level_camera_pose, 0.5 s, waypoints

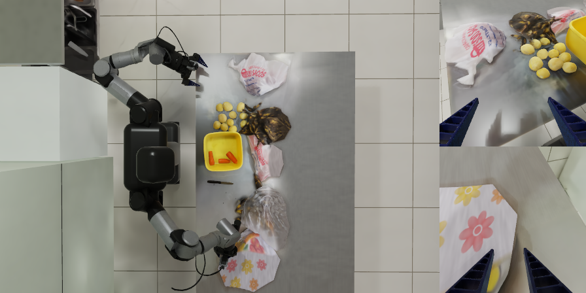R -12 1938 -635, -10 67 -74, -98 5 18, 42. L -120 1833 342, 77 56 -32, -38 -2 -93, 103. Camera 1993, -2 100 -1, 100 2 0
R497985091490567426402505518042 L470958336577556468462498407103

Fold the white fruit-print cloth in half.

R498988089483567428404505527041
